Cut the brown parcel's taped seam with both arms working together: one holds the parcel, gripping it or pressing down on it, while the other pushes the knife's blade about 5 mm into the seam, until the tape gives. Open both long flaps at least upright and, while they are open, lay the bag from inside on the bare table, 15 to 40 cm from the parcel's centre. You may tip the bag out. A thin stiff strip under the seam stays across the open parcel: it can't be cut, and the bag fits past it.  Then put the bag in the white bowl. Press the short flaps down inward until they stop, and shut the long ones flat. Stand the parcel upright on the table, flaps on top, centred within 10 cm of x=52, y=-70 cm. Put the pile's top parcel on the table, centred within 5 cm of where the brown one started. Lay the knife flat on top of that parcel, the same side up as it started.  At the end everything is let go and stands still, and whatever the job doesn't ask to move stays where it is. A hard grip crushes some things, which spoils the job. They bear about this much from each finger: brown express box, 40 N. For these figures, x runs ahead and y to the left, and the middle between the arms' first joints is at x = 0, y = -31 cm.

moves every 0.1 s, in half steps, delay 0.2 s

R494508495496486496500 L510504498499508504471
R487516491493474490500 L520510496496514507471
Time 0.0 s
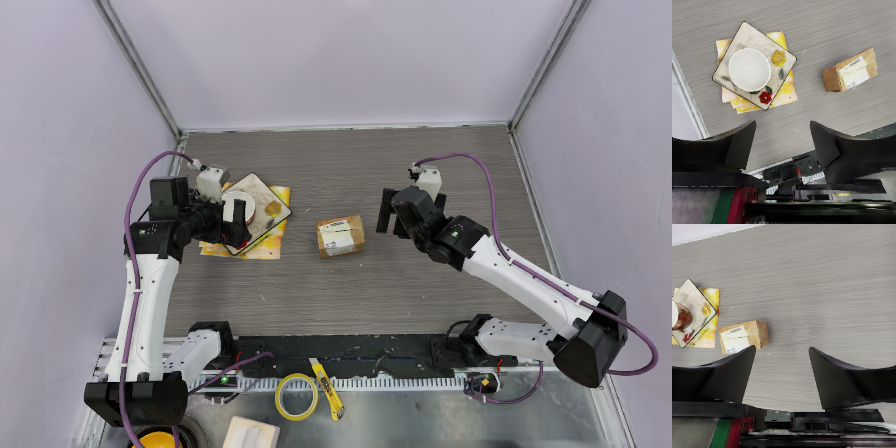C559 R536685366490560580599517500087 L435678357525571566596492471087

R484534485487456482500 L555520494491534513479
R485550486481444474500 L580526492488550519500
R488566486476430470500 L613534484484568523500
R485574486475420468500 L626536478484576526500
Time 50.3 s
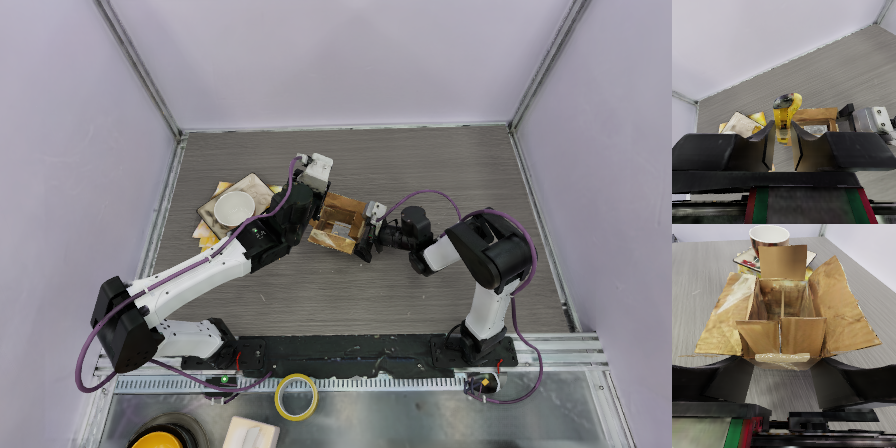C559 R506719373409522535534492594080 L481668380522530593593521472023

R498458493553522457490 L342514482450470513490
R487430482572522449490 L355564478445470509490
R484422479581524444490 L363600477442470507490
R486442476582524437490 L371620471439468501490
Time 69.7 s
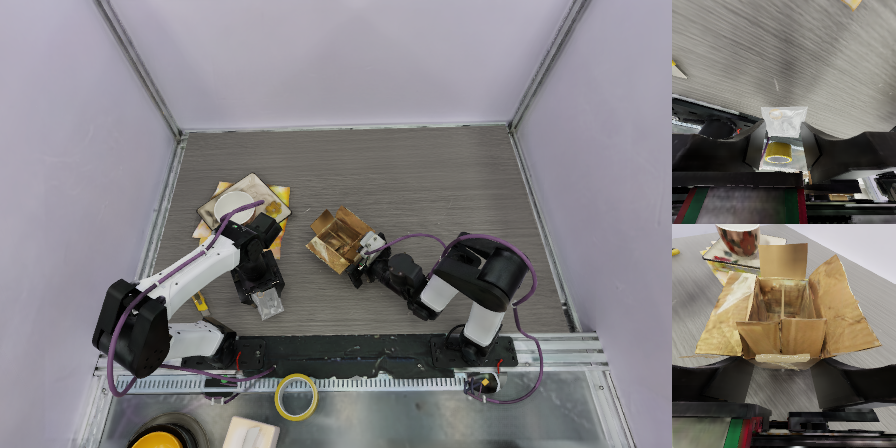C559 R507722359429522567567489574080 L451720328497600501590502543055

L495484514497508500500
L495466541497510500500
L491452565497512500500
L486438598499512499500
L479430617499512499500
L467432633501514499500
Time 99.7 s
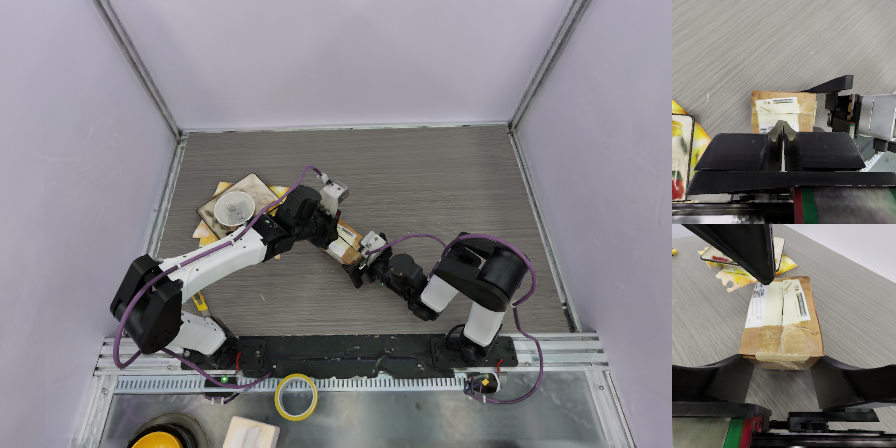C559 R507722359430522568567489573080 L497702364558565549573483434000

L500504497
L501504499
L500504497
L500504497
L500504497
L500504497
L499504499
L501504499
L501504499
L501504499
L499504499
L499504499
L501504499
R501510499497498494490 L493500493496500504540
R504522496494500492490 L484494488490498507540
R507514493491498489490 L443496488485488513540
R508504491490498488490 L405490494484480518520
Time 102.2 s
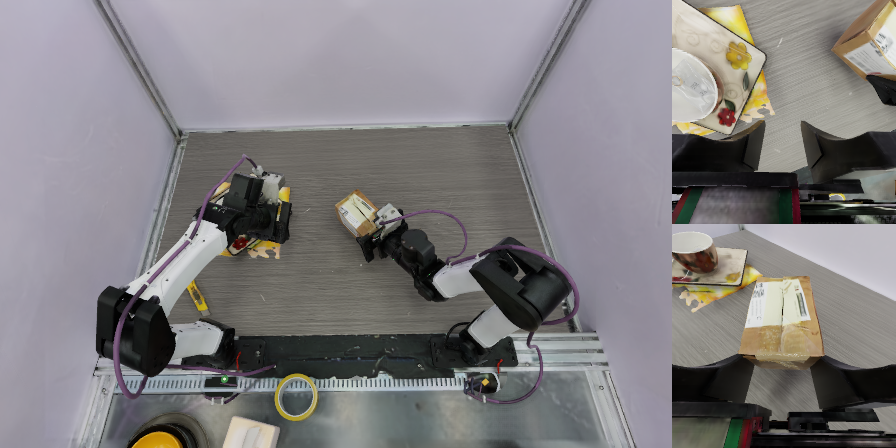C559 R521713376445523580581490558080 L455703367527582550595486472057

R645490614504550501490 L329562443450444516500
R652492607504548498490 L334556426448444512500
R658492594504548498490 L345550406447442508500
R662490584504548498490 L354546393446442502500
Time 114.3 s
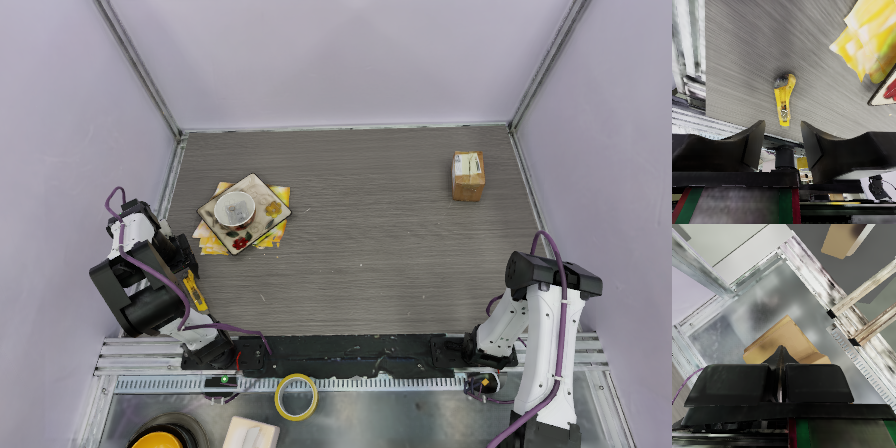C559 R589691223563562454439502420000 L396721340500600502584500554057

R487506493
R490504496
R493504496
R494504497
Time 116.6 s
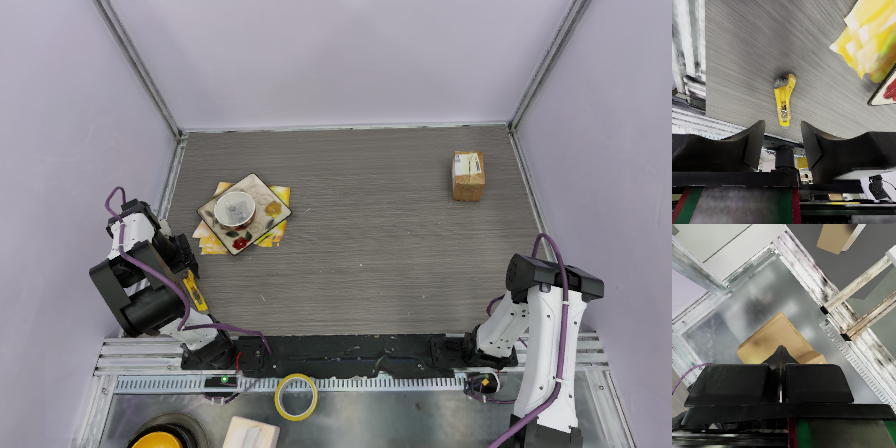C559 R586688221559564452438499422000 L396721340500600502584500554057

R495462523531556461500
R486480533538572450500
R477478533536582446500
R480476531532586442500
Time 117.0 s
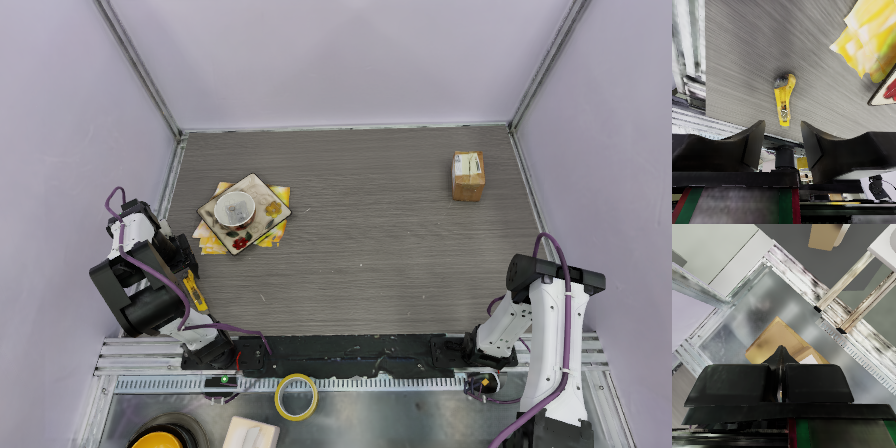C559 R584681220555563446425509434000 L396721340500600502584500554057

R481474521529586439500
R481472515526584437500
R479472511521584435500
R479470508517584434500
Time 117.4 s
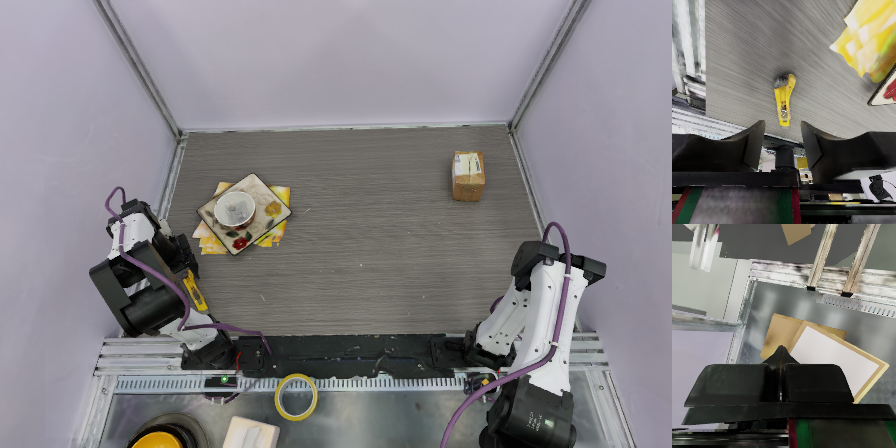C559 R577679225543562434410536475000 L396721340500600502584500554057

R479470508513584433500
R478464507509582432500
R475464504504582430500
R470462503501580428500
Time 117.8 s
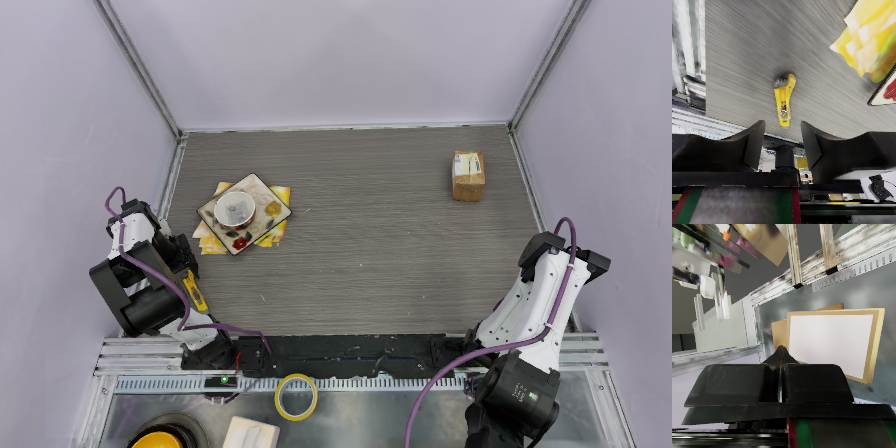C559 R571677227529559425422560517000 L396721340500600502584500554057

R469462501497580427500
R469456501489572430500
R473452500482564434500
R457450499470546450500
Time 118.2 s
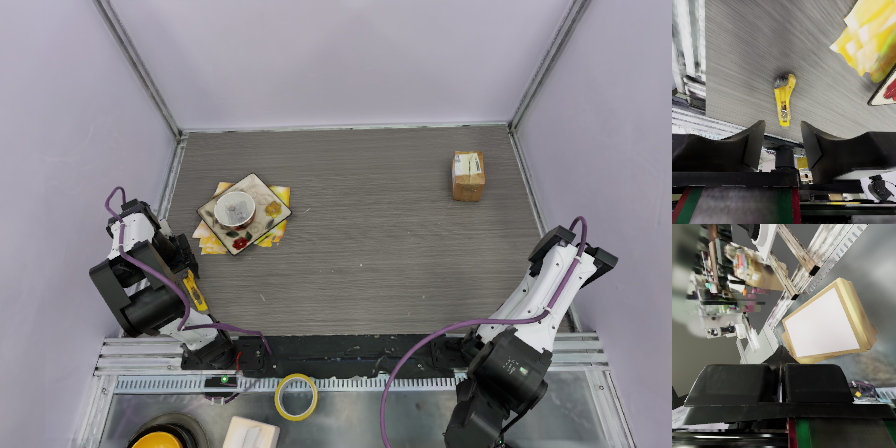C559 R564674229512555418457578546000 L396721340500600502584500554058

R445450498460532463500
R405468500451518479500
R380484501446508494500
R402520500445498501500
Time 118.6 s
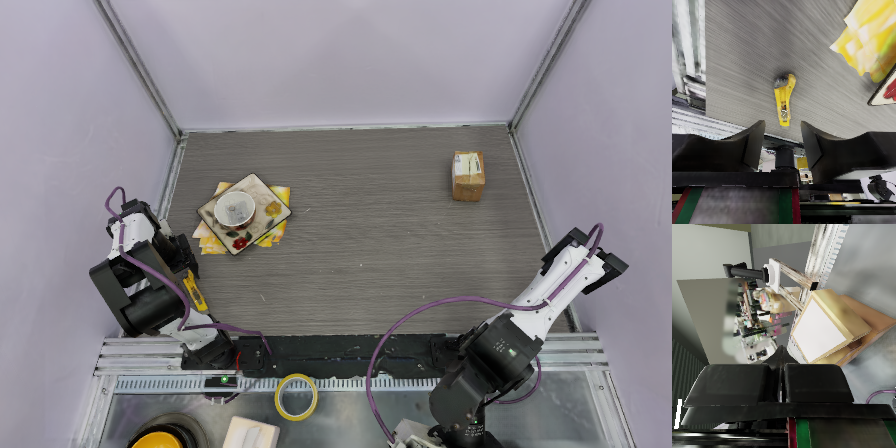C559 R553670230497546411490588546000 L396721340500600502584500554058

R442546501444490508500
R497558497449482511500
R520544496451482518500
R525540496462484511500
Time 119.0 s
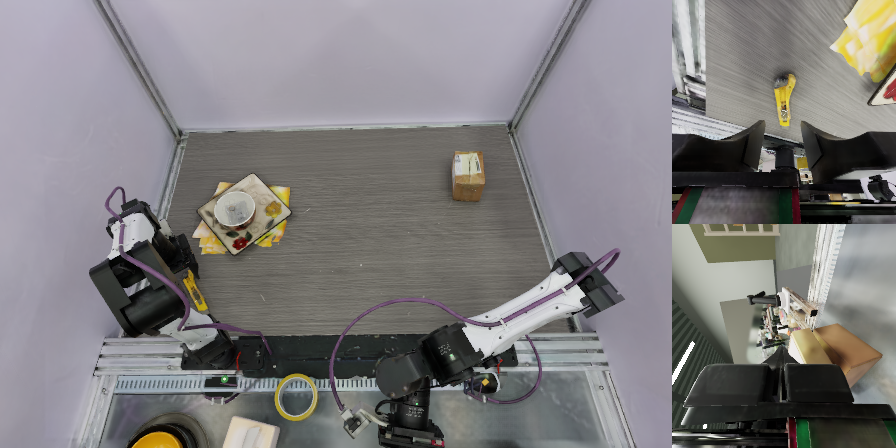C559 R535682232489530405503595530000 L396721340500600502584500554058

R532548497472486501500
R528520499479486502500
R524492498483488506500
R520468496485488513500
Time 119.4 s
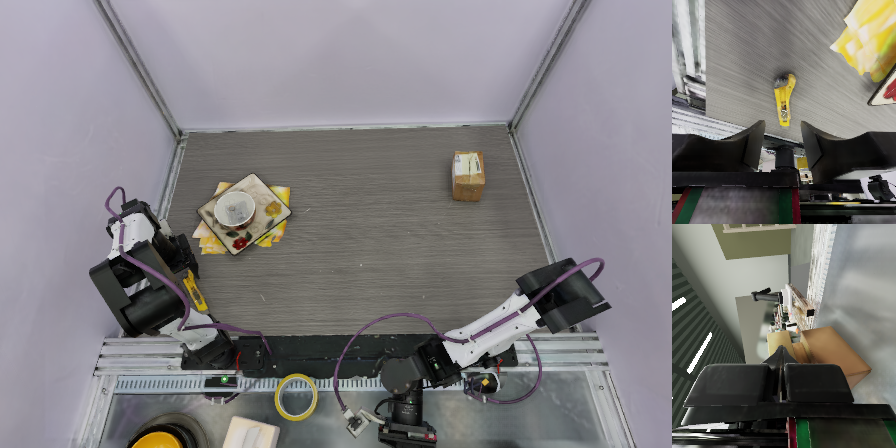C559 R537697233491519402507598518000 L396721340500600502584500554058

R518468498488488513500
R523476499490488507500
R523480499493488505500
R521486501494490503500
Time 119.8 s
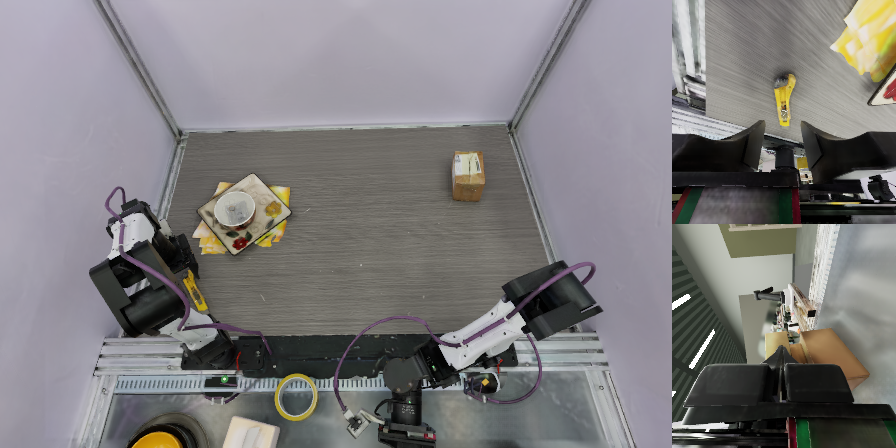C559 R537696232491514401504599514000 L396721340500600502584500554058

R517492499496494502500
R511496500
R507502498
hold
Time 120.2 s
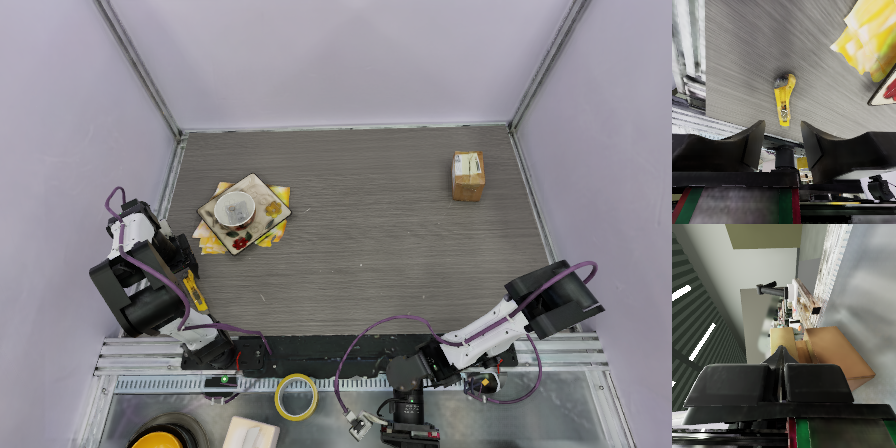C559 R539694232495511401501599511000 L396721340500600502584500554058

hold
hold
R497502500501502499540
R494502500501506499540
R494502500501508499540
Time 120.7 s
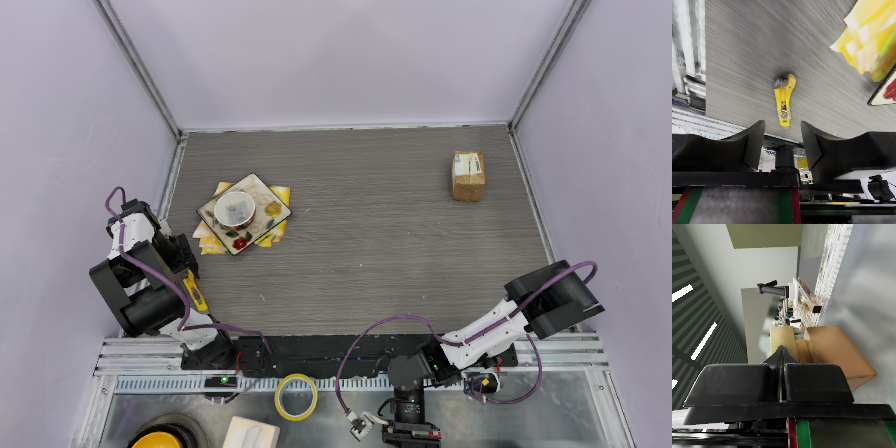C559 R539694232495511401502599511003 L396721340500600502584500554058

R493502502501510499534
R493502502501510499530
R493502502501510501518
R496502502501508501500
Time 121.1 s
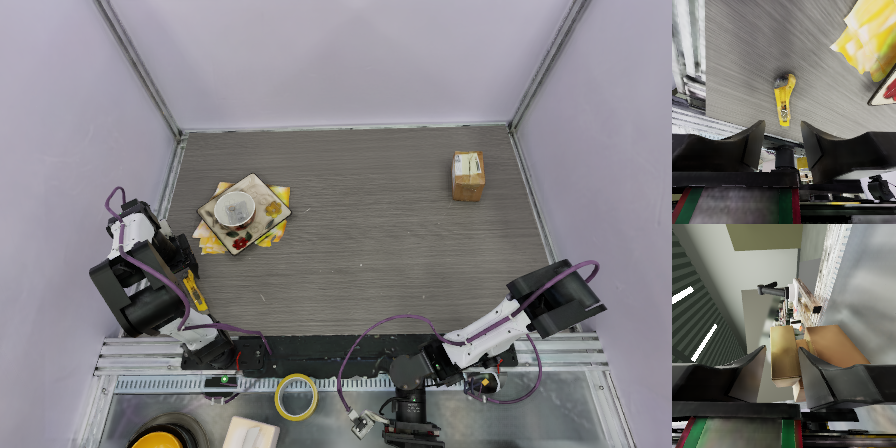C559 R539694233494511401502599511062 L396721340500600502584500554058

R497502500501506501500
R496502499501506499500
R496504499503506497500
R506506497501506496500 L496500507503502503500
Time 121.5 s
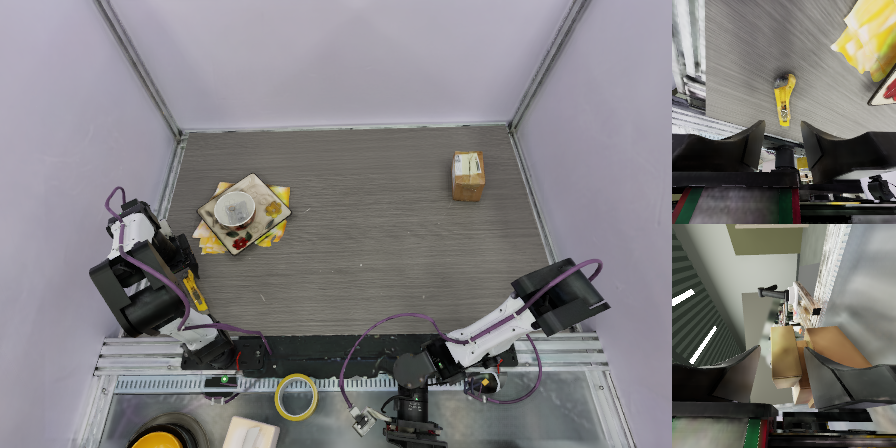C559 R539694233491511401501599511071 L396721340500600502584500554058

R518506495 L491502513504502504500
R528508493 L489520515504502504500
R528504493 L489540515
R527500495 L492554512
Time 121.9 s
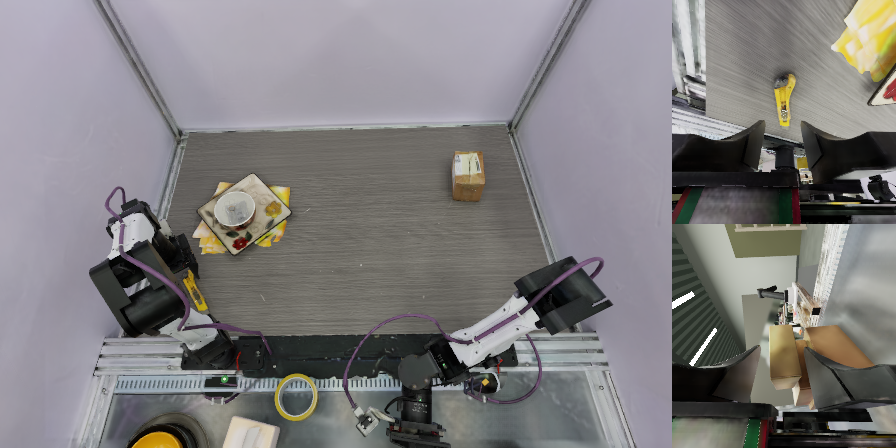C559 R541694232490511401503599511071 L396721340499600502584500554058

R527500495501502501500 L495560506500504500500
R524504495 L497552503500504500500
R521510495 L497544503500504500500
R510516498504502493500 L499530501
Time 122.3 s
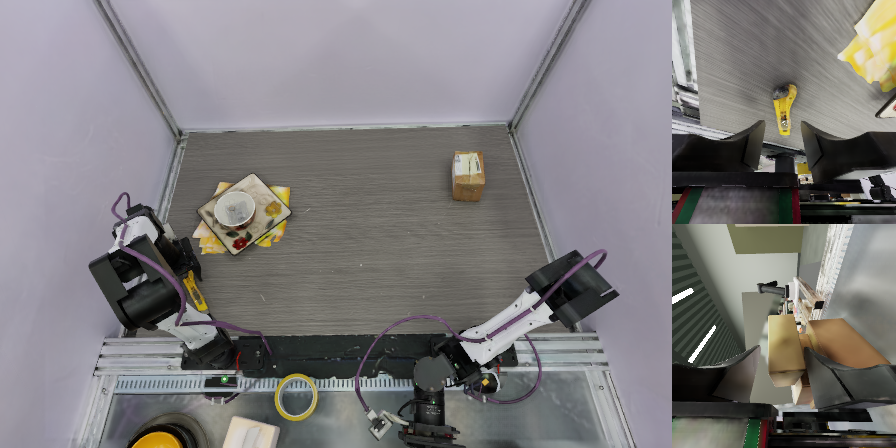C559 R547693231491510401500600510071 L396728340500600501584499554058

R501516499504504493500 L497520503
R494512500503504494500 L497510503
R494510500503504494500 L499508501
R496510499 L500508500
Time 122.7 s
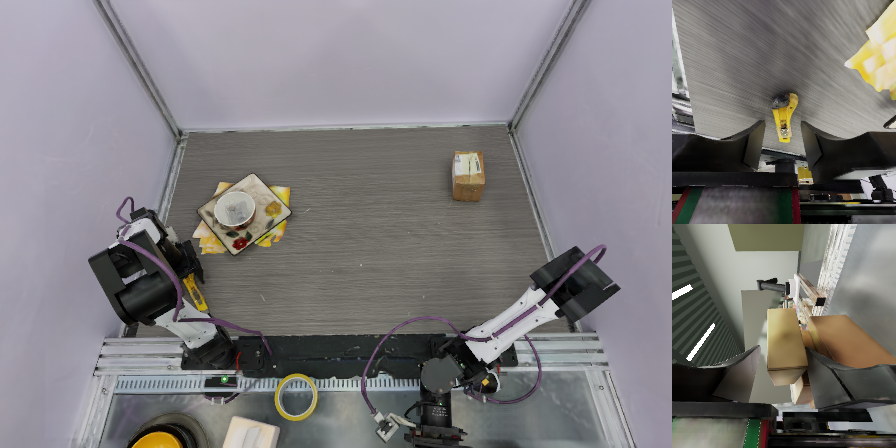C559 R550694231491510401500600510071 L396732340500600501584499554058

R496508499 L500508500
R496506499 L501508499
L501506499
hold
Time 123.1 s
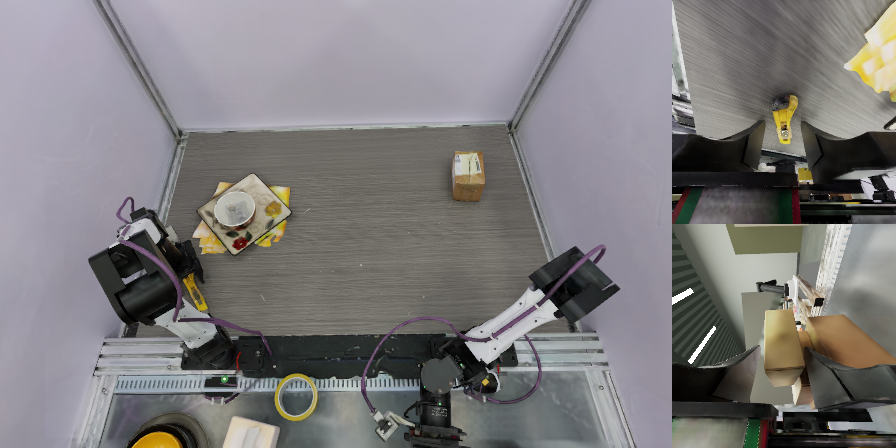C559 R550695231490511401502599511071 L396732341499600502585499553058

hold
hold
hold
hold
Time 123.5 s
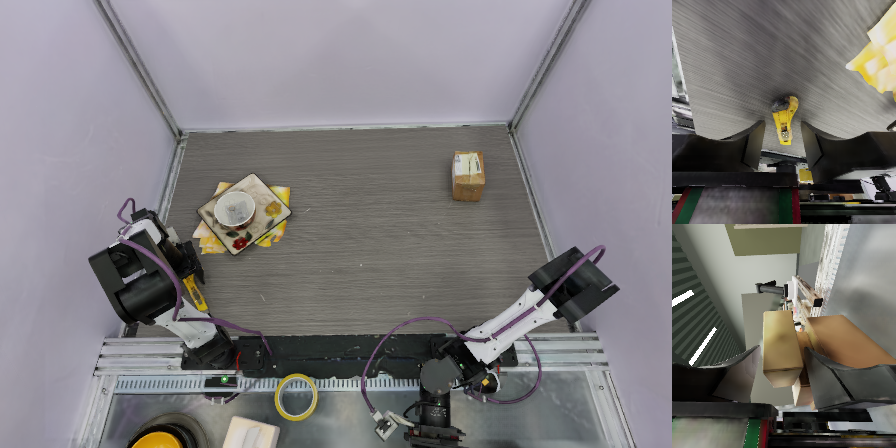C559 R549695231490511401503599511071 L396733341500600502585499552058

R500500500500498500460 L500500500499500499460
R500500500500498500460 L500500500499500499460
R500498500500498500460 L500500500500500500460
R501500501501498501460 L500498500500498500476
R501504501501498499460 L504496496499498499477
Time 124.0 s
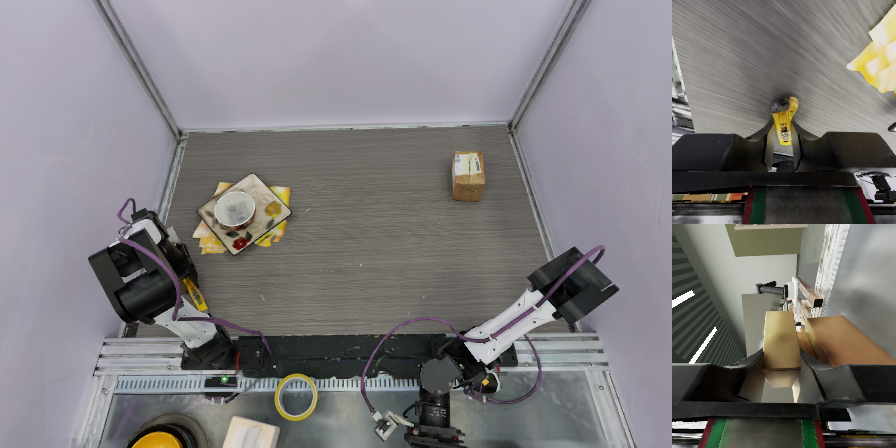C559 R549695231490511401503599511043 L396733340500600501585499552024

R503508503504498496460 L508496488496498496477
R506506503507498493490 L512478481491500495490
R509504502508498488490 L517462475488500492490
R500478503507500493490 L509426484493500496490
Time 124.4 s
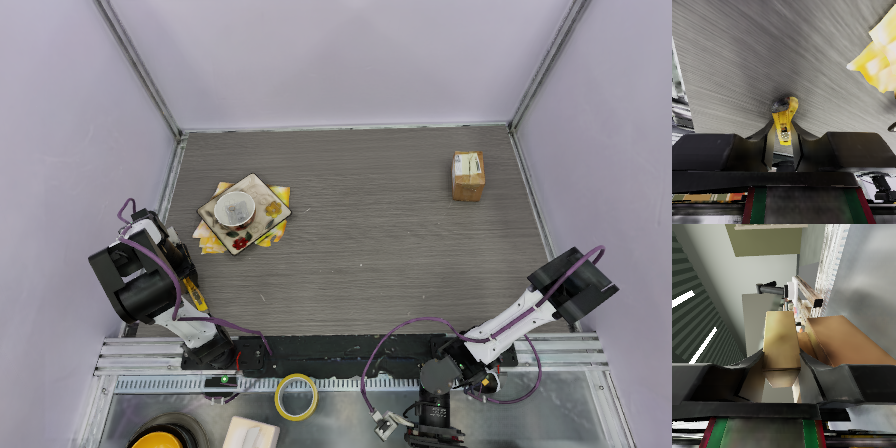C559 R549695231490511401503599511042 L396733340500600501585499552024

R489454503503504500490 L496392507503498503490
R440446521503524503490 L484388523512498508490
R395446537502542507490 L485402522512500508490
R348470561504564501490 L497440506
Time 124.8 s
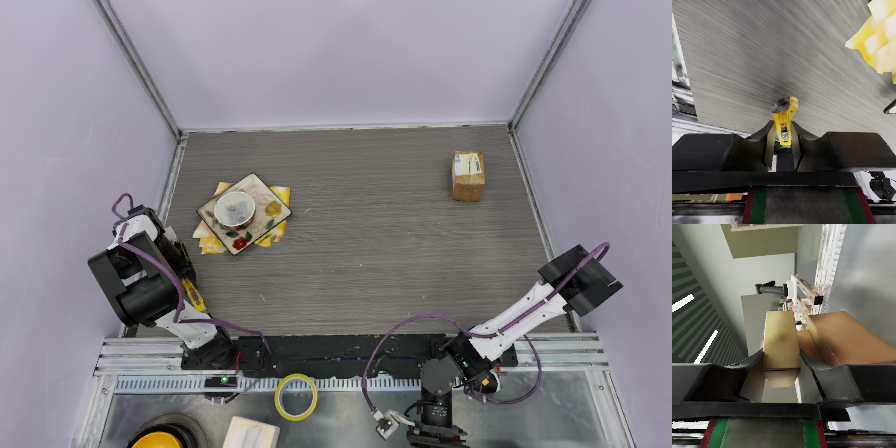C559 R549692231489513401506599513042 L397725339502600498585499552024

R330490575507572498490 L504468496
R331500592507574495490 L503478497
R333500604508574497490 L499480501
R342494624507574501490 L497480506
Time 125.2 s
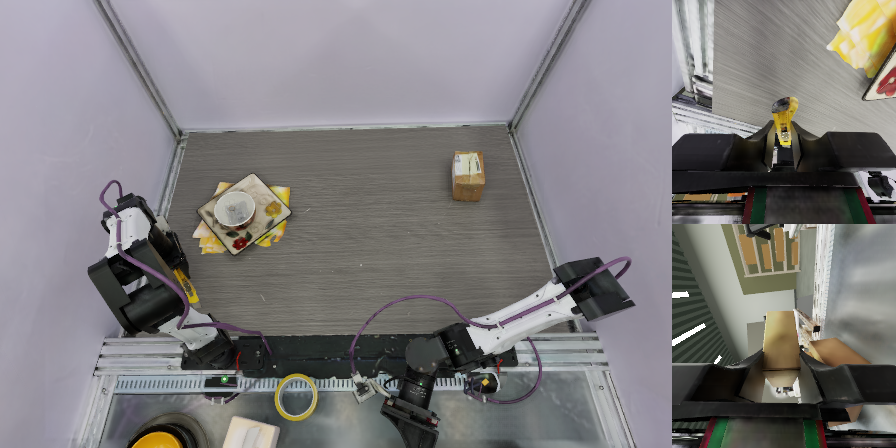C559 R529690241461516409511599513042 L396718341500600500585500552024

R350490633507574501490 L496480507
R366492648509574502490 L496482507506498503490
R376490658509572502490 L497486506
R392490670509570502490 L499492501
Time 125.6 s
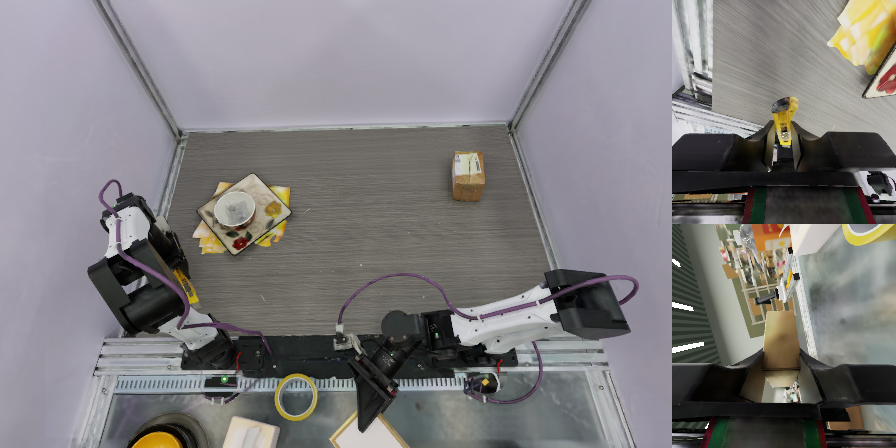C559 R506694259431524432523597510042 L396717340501600500585500552024

R403492679509570502490
R421494686509570502490
R433492688510568504490
R450490693510566504490
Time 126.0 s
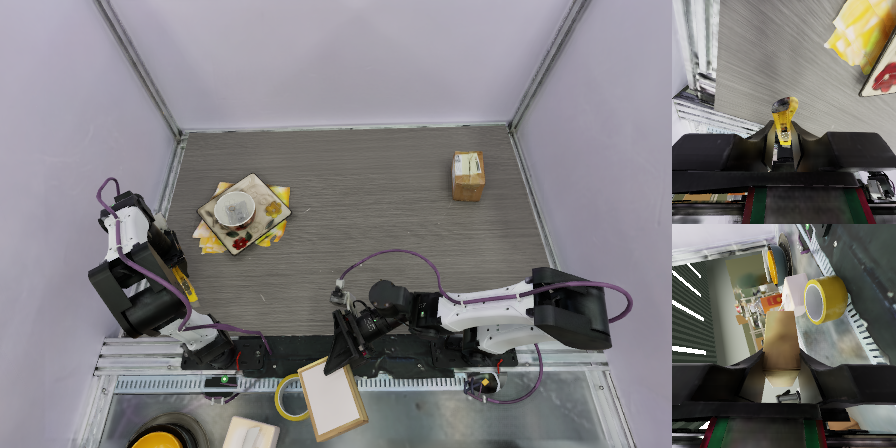C559 R492698285413530462532595503042 L395715341499600502585500552024

R461486698512566505490
R479486703512566505490
R491486704513566504490
R510488702513564504490
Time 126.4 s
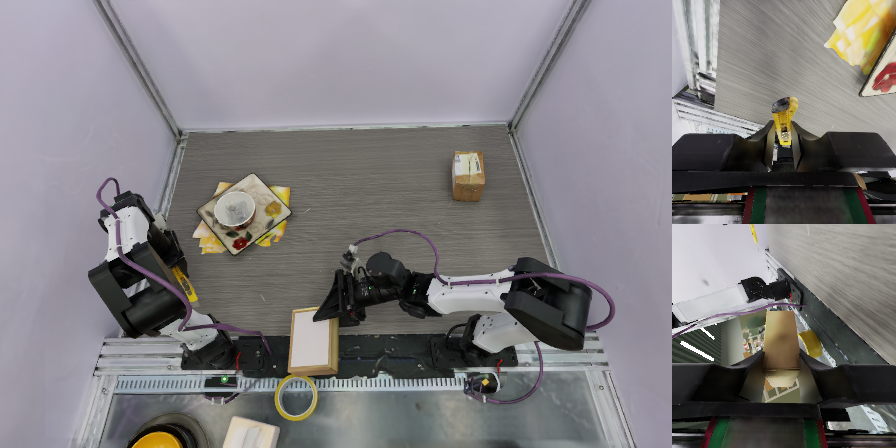C559 R487703313407537494538592493042 L395715341499600502585500552024

R521488702513564504490
R538490698513564504490
R550490696514564502490
R560482694516562504490
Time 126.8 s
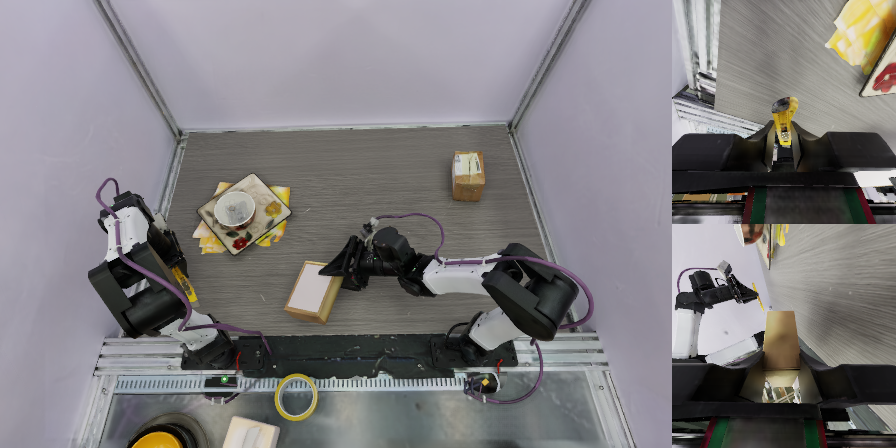C559 R491708341413542524539590482042 L395715341499600502585500553024

R564476693517560505490
R552482662520548508490
R538492630519538509490
R519512580514522508490
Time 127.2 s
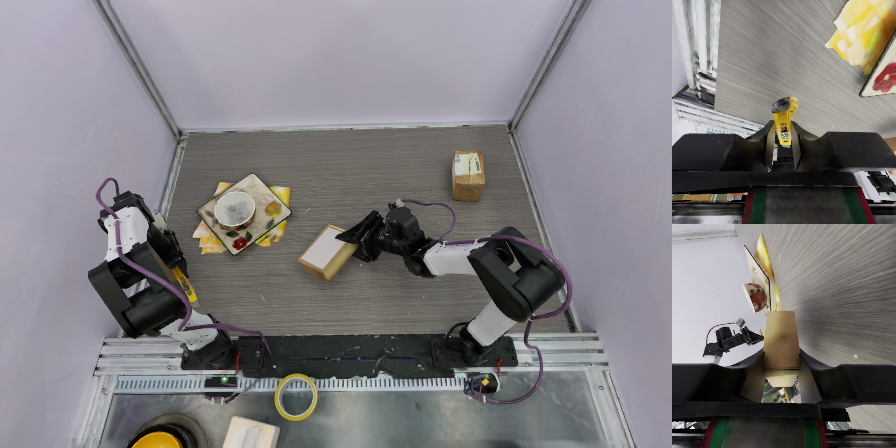C559 R502713367426546550536589471042 L395715341499600502585500553024

R505524548512512508490
R499514534512508508490
R498506528512506508490
R502502521510506507490
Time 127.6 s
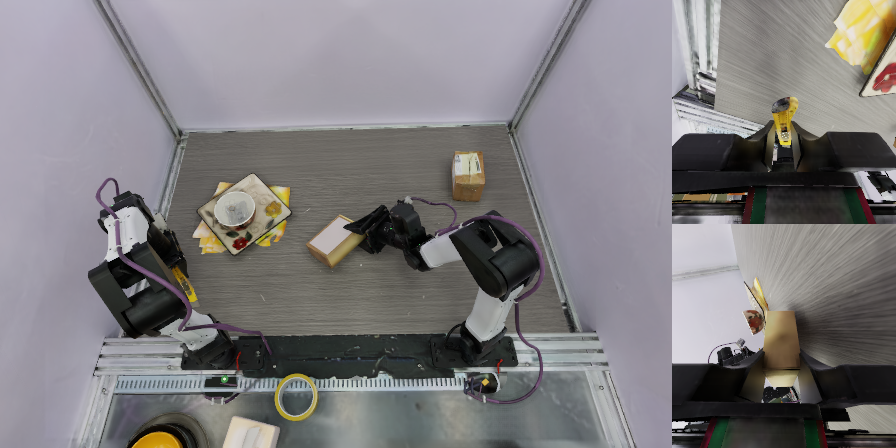C559 R505721377432547557534588468042 L395715341499600502585500553024

R506504517509506502490
R509502514504506501490
R510502512503506500490
R510502509503506500490
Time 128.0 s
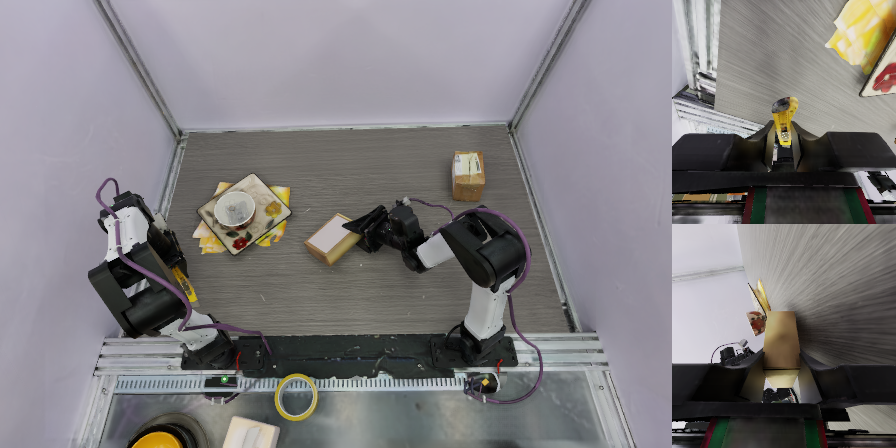C559 R504722378431543558531590470042 L395715341499600502585500553024

R510502509503506500490
R510502509503506500490
R510502509503506500490
R510502509
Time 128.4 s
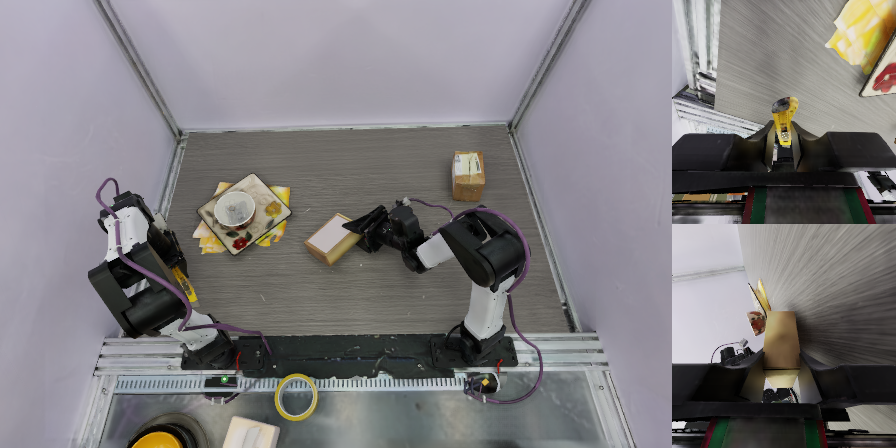C559 R504722378431543559531590471042 L395715341499600502585500553024

R509500511
R509500511
R506500508
R503500506
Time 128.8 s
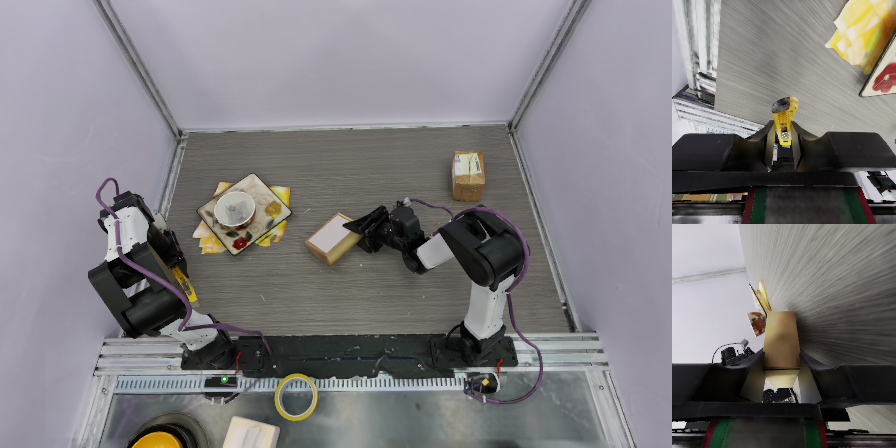C559 R505722379432542560530591471042 L395715341499600502585500553024

R500500500
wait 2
R500500500501498499523 L513492501496506499490
R500500500501498499523 L527484500493512496490
R501498496501498499522 L549460526493528496490
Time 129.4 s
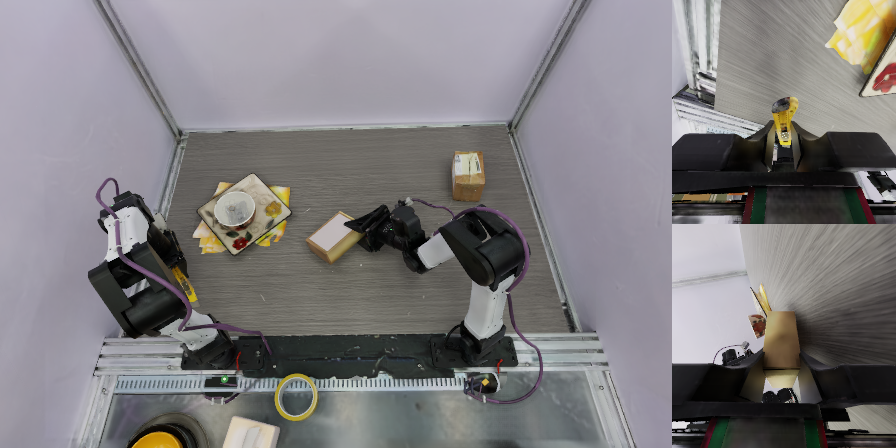C559 R506722379433542561530591470042 L395715341499600502585500553024

R502496489 L566440550494542497490
R513496480501494501500 L587428583497556500490
R524494471500494503500 L599428599497562500490
R537490463500494503500 L613446604496562499490
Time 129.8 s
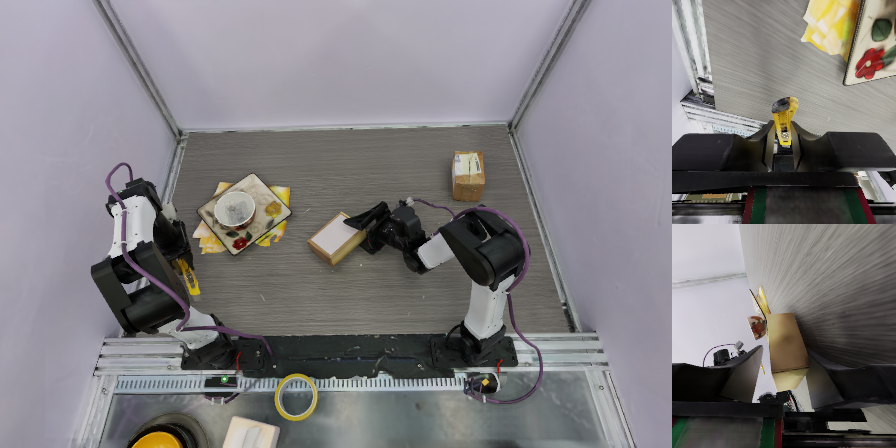C559 R507723379434543562531590471064 L402709347500600501592500540024

R542490454497492503500 L619464607494560500490
R553492454492496500500 L628484597493558499490
R559494459487500499500 L635494589493558502490
R573468491490510499500 L646502575494556500490
